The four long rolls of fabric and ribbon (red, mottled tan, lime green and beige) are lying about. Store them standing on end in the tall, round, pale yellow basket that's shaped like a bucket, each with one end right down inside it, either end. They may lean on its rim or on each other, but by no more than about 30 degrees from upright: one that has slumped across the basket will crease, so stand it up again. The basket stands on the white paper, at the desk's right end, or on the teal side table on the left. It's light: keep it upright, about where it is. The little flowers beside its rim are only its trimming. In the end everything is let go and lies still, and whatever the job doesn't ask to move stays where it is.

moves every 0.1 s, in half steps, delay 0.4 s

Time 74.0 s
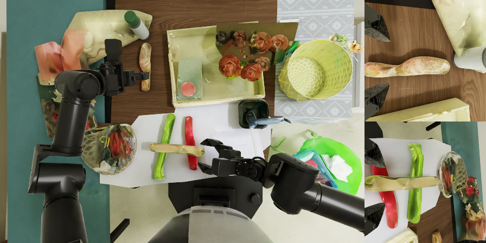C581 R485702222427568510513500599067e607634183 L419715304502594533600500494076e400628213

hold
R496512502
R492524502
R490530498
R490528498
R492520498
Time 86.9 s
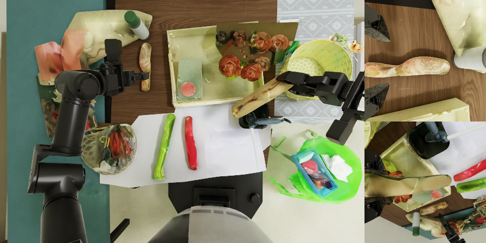C581 R550671282434569530441428536037e625599193 L418715304502594533600500494076e400628213

R525488517508496496500
R525486519510496496500
R525486519510498496500
R523486517510498496500
R519492513506498496500
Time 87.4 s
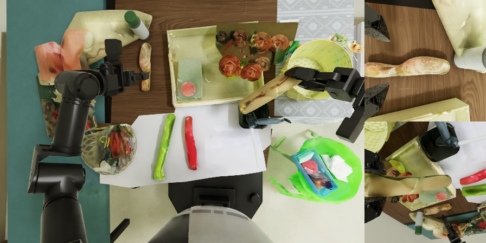C581 R556669285435569533438427530037e626598194 L418715304502594533600500494076e400628213

R519490513506498496500
R521488515508498496500
R523488517510496496500
R527488517510496496500
R525486517510498496500
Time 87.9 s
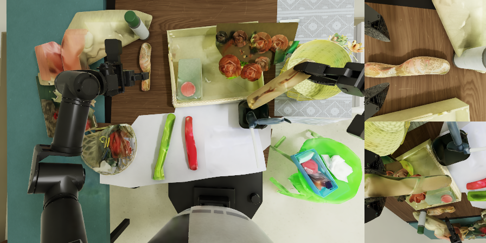C581 R562667289437568536435428523037e626597194 L418715304502594533600500494076e400628213

R523486517510498496500
R525488515508498494500
R520492511506498496500
R518490511506498496500
R523490513508498496500
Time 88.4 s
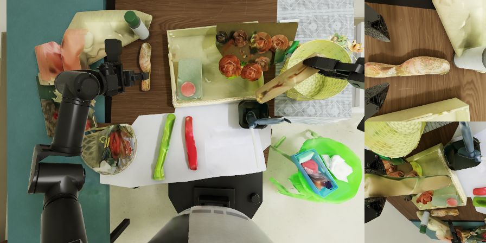C581 R567664293438567540432428515037e626596195 L418715304502594533600500494076e400628213

R525486517510498496500
R527490515508498494500
R525488515508496494500
R525488517510496494500
R523488517510498494500
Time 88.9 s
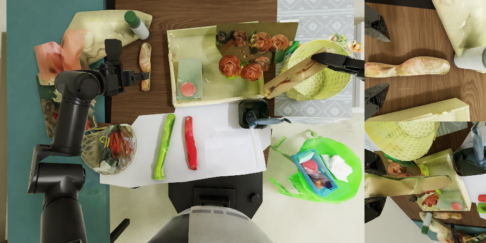C581 R572662296439567543429430508037e626595195 L418715304502594533600500494076e400628213

R516492511506498498500
R518490511506498496500
R521492513508498494500
R523488515508498494500
R527490515508498494500
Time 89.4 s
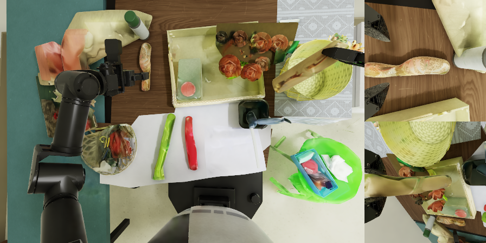C581 R579661299441566546425433501037e626594195 L418715304502594533600500494076e400628213

R527488517510496494500
R525490517510496494500
R523490517508498496500
R523490515508498496500
R523492515508498494500
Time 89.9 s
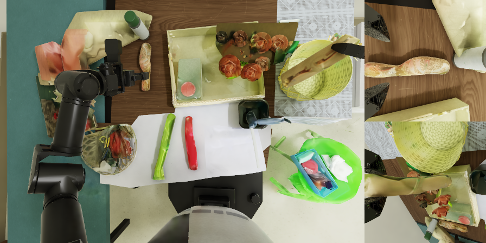C581 R584659302443566549422437495037e626593196 L418715304502594533600500494076e400628213

R525492517508498492500
R527492517510498492500
R525492517510496494500
R526496511508496494500
R523494513506498494500
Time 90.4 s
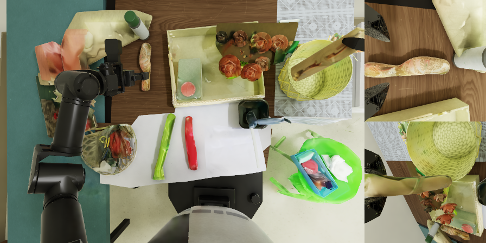C581 R591658306445565553419442488037e626593196 L418715304502594533600500494076e400628213

R514496509
R512496511504498498500
R514500511504498498500
R516500511504500496500
R514498511504500496500
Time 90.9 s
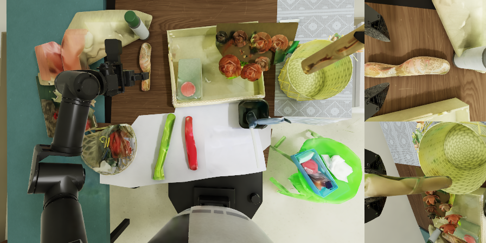C581 R597656309447564556417448482037e626592197 L418715304502594533600500494076e400628213

R512498509504498498500
R512498509504498498500
R512498509
R510498508502500498500
R508498506502500498500
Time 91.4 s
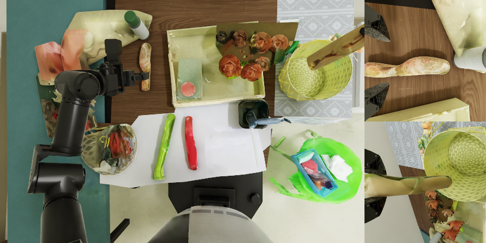C581 R600656312449564558416451479037e626593198 L418715304502594533600500494076e400628213

R506498504504498498500
R508498506
R510502504
R508500504502500498500
R506498506
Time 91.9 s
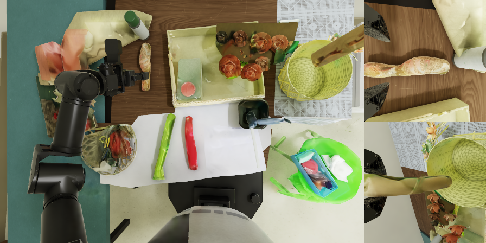C581 R603656314449563559415453477037e625593199 L418715304502594533600500494076e400628213

R508500504502498498500
R508500504
R508498506502500498500
R508498506
R504500504
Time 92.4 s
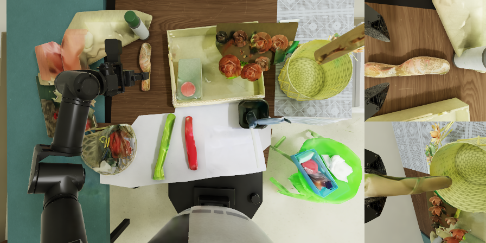C581 R605656315450563560414455475037e625593199 L418715304502594533600500494076e400628213

hold
hold
hold
hold
R500510498504498498507
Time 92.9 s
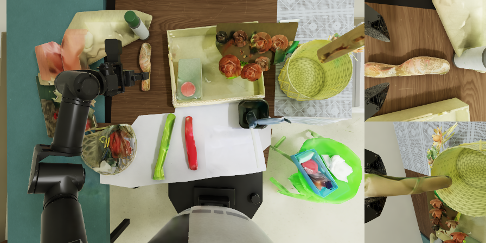C581 R607656316450563560414456475037e625594200 L418715304502594533600500494076e400628213

R500522496504496496500
R501536486502494496500
R499534488502494496500
R501536488502496496500
R501534488502496496500
R501536486502494496500
R500530490502496496500
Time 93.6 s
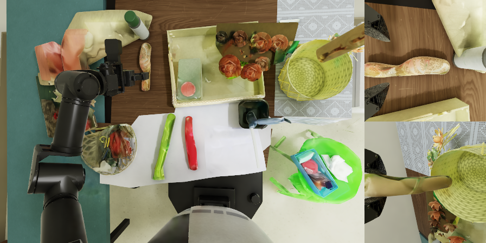C581 R607659316450561561414459470037e625595199 L418715304502594533600500494076e400628213

R500530490502496498500
R500532490502496498500
R501536488502496496500
R501536488502496496500
R501536488502496496500
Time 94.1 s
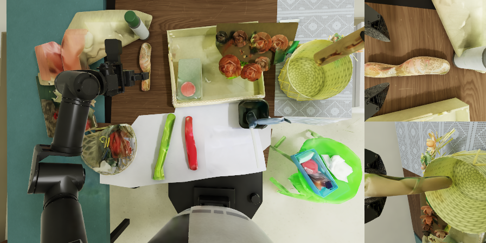C581 R607666315449561561414462466037e625596198 L418715304502594533600500494076e400628213

R501536488502494496500
R501534488502494498500
R500530490502498498500
R500528490502498498500
R498526490502496498500
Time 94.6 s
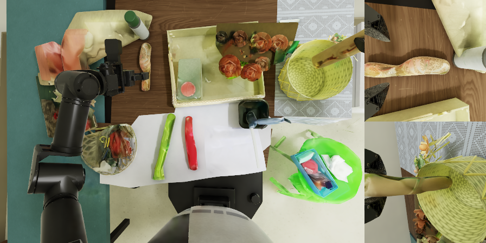C581 R607673313449560562414467461038e624599197 L418715304502594533600500494076e400628213

R500524492
R500522492500498498500
R500520492500498496500
R500520492500498498500
R500518494502498498500
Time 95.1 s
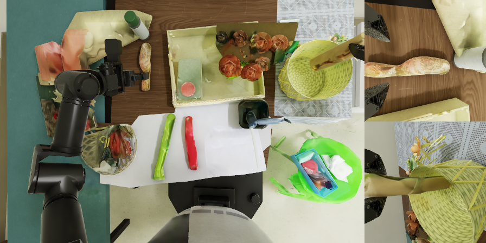C581 R607679311448559562415470457038e624602197 L418715304502594533600500494076e400628213

R500516494
R500516494
R500514494500498498500
R500514494
R502514494
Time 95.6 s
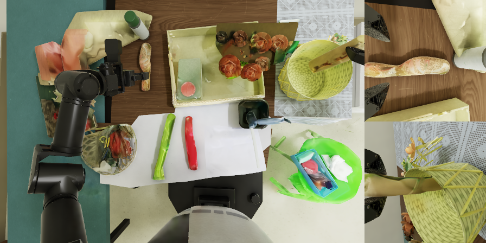C581 R607683311448559562415472455038e623603197 L418715304502594533600500494076e400628213

R500514494500498500500
R500514494
R500516494502498498500
R500514494
R500516492
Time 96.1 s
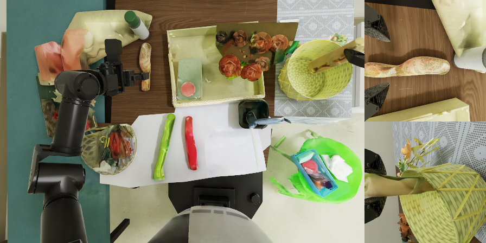C581 R607685310448559562416473454038e623605197 L418715304502594533600500494076e400628213

R500514494
R500510496500498500535
R500506496500498500535
R502504498500500498527
R500502498500500500510
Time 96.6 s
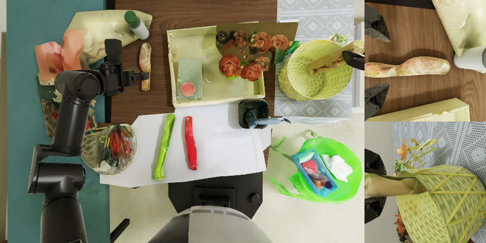C581 R607688309447558562416475452038e622606197 L418715304502594533600500494076e400628213

hold
hold
hold
hold
hold
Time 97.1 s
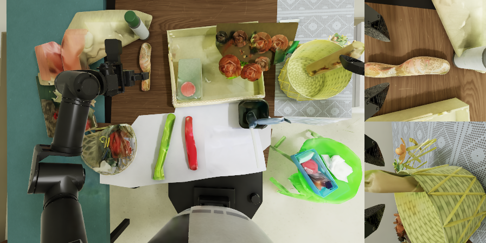C581 R607688309447558562416475451072e622606197 L418715304502594533600500494076e400628213

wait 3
R506490494496502498500
R511482488494502498500
R513472489494502498500
R510472490494502500500
R510470490496500500500
R510472490496500498500
R510472490496502498500
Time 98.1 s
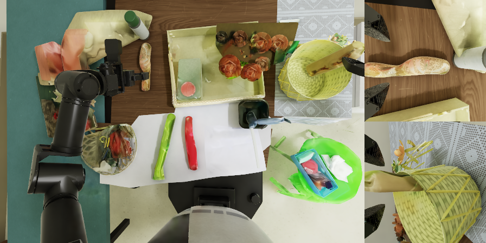C581 R609688307448561560415474453072e623604195 L418715304502594533600500494076e400628213

R508472492496502500500
R501474488494502498500
R491474486492502498500
R487474483492500498500
R487476483494502498500
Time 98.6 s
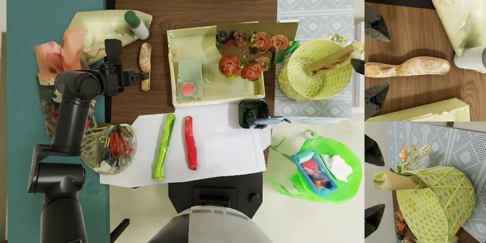C581 R612682303450565557414472456072e626598193 L418715304502594533600500494076e400628213

R489474485494502498500
R487476481492500498500
R489476485494502500500
R480486491494502500500
R476496491494502498500
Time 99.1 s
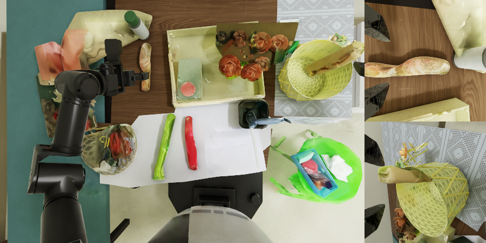C581 R610677298453570553413471461072e628592189 L418715304502594533600500494076e400628213

R468496493494500498500
R470498491494500498500
R470496495494500498500
R470498493494500498500
R468496495494502500500
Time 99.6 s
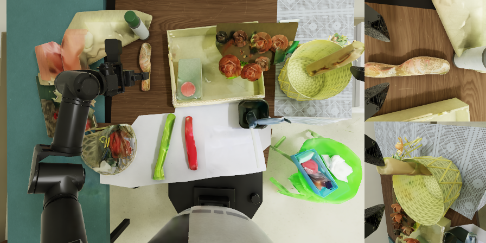C581 R606675294455574549412469465072e629589188 L418715304502594533600500494076e400628213

R470498493
R472500495496500500500
R472502493494500498500
R468502495494500498500
R466500496494500498500
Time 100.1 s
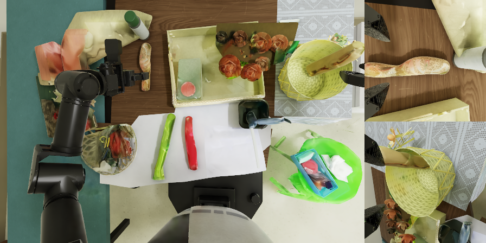C581 R600676291457578545410469469072e629589188 L418715304502594533600500494076e400628213

R468502495494500498500
R468500495496500500500
R470502493494500500500
R472502493494500498500
R470500497496500498500
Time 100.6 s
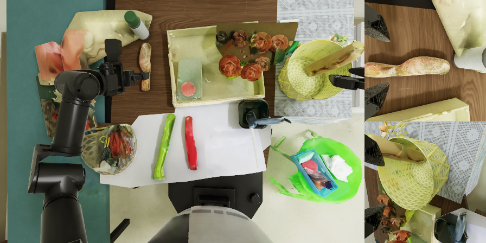C581 R593678288459582540409469472072e629590190 L418715304502594533600500494076e400628213

R470502495496500500500
R468504493496500500500
R470504493496500498500
R468504491494500498500
R468502493494500500500
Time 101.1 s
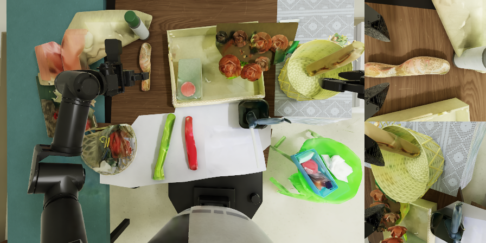C581 R587680286461585536409469475072e628592192 L418715304502594533600500494076e400628213

R470502495496500500500
R474502493496500498500
R472504491494500498500
R470504491
R470504493496500498500
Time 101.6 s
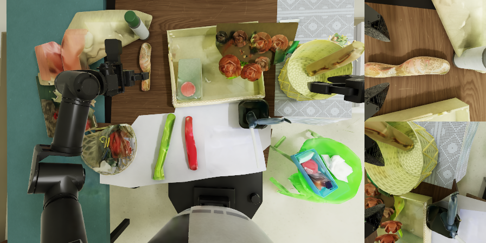C581 R580681283463587532408469477072e627594194 L418715304502594533600500494076e400628213

R471508489494500498500e492520510
R469506489494500500500
R472506491496500500500
R472506489496500498500
R472506489494500498500
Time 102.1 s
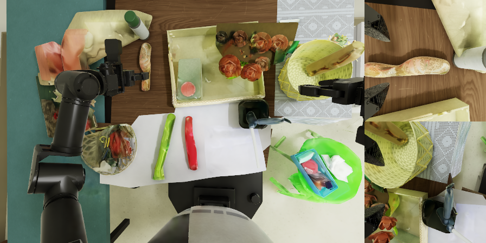C581 R574683280465589528407470480072e625596196 L418715304502594533600500494076e400628213

R471508489
R472506491496500498500
R471506487
R469506487496498500500
R473506487494500498500
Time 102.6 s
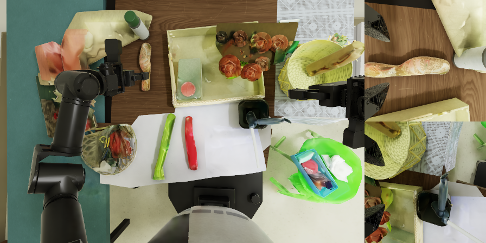C581 R567685277467591524406470482072e623600199 L418715304502594533600500494076e400628213

R471508487494500498500
R472504493496500500500
R472504491496500500500
R474504491
R472504489498500498500
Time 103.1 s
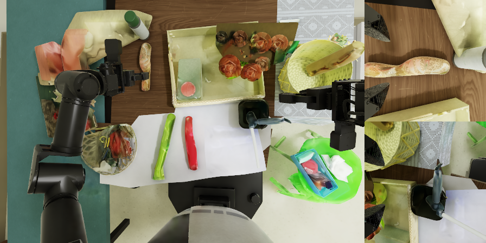C581 R561687274469593520405472484072e622603201 L418715304502594533600500494076e400628213

R471506487496500498500
R469508485496498498500
R471506487496498498500
R471506487496500498500
R471504489496500498500
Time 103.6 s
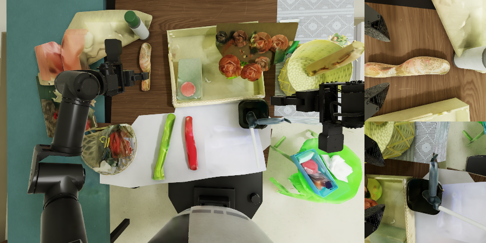C581 R555689271470594517405473486072e620605203 L418715304502594533600500494076e400628213

R473504487
R472504489498498500500
R475506487496500498500
R471506485
R471506485496498498500
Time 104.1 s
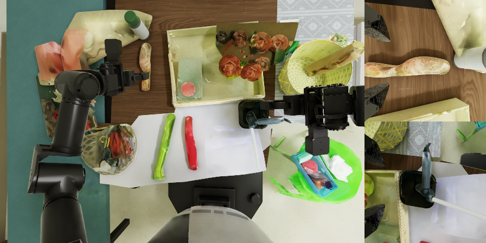C581 R548691268473595513404474487072e617608205 L418715304502594533600500494076e400628213

R471506483
R471506487496500498500
R473504485
R473504485
R475506485498498498500
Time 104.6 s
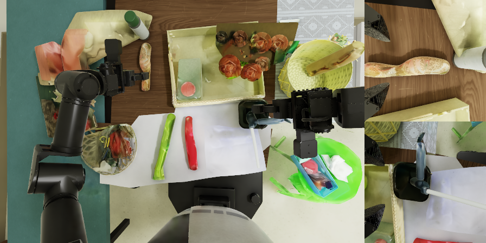C581 R542692264475596510404476488072e615611206 L418715304502594533600500494076e400628213

R473506485496498498500
R471506483
R473504485498500498500
R473506483
R471506483496498498500
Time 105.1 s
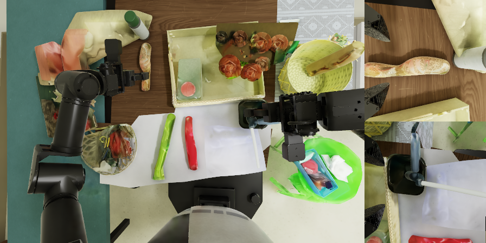C581 R536694261477597508403478489072e612614208 L418715304502594533600500494076e400628213

R475508483
R475506487498500498500
R475504485
R473504483498498498500
R473506483
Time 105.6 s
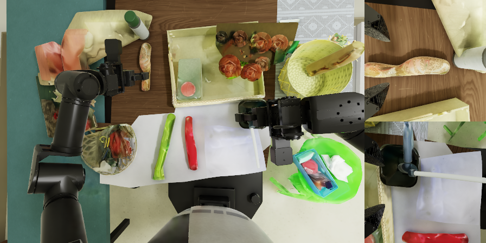C581 R530696257479598505403479489072e609618210 L418715304502594533600500494076e400628213

R473506483498500498500
R473506481
R473506481498498498500
R473506483
R475504485498500498500
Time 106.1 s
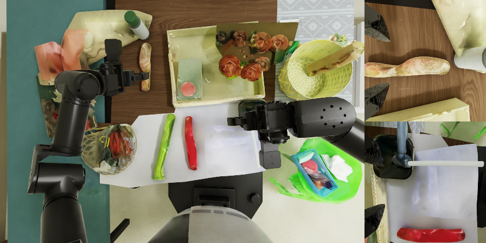C581 R524697253481598504402482490072e605621211 L418715304502594533600500494076e400628213

R477504483
R475504483498498498500
R475506483
R473506483
R475506481498500498500
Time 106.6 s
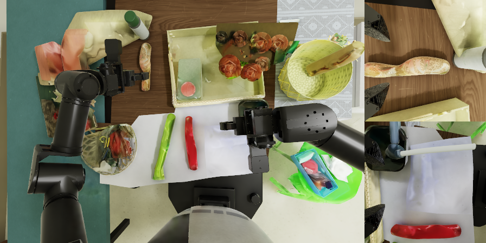C581 R518699249483599502402484490072e602624212 L418715304502594533600500494076e400628213

R473506481
R473504483498498498500
R479504483
R477506483500500498500
R477506483500500496500
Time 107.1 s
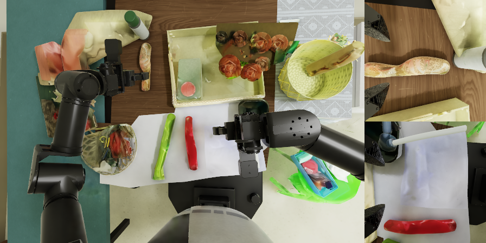C581 R512700245485599501402485490072e597628212 L418715304502594533600500494076e400628213

R473504481
R473504483500498498500
R475506481
R475506481500498498500
R477506481e483500515
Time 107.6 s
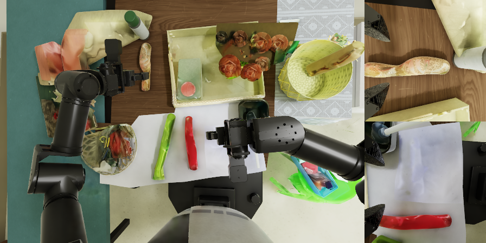C581 R507702240488599500401488490072e593631213 L418715304502594533600500494076e400628213

R477504483500500498500e483496517
R479502487500498496500
R475502485
R477506485502498498500
R479506483502500496500
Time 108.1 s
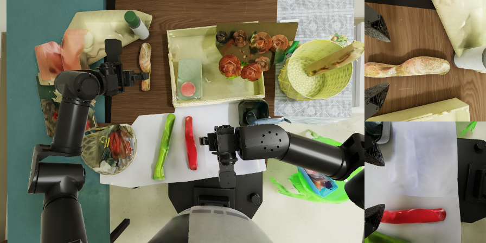C581 R501704235490599499401490490072e588633214 L418715304502594533600500494076e400628213

R477506479e479498515
R475506481500498498500e479494519
R479504485
R479504487500498496500
R481506485
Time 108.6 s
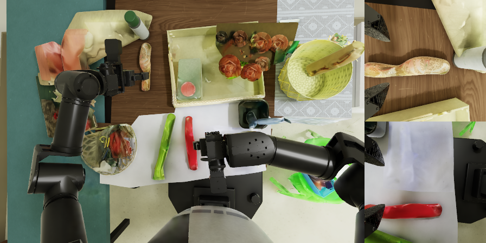C581 R496705231493600499401493490072e583635215 L418715304502594533600500494076e400628213

R477506481
R479508481502500498500e479496515
R477508481e477492519
R479506483502498496500
R479506483
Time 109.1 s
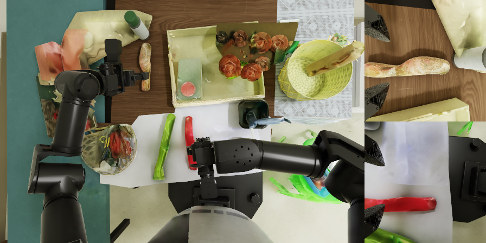C581 R490706227495600499401495489072e577636217 L418715304502594533600500494076e400628213

R479506485502498498500
R481506483e475496513
R486504489e483490517
R492504496502498498500
R488508493
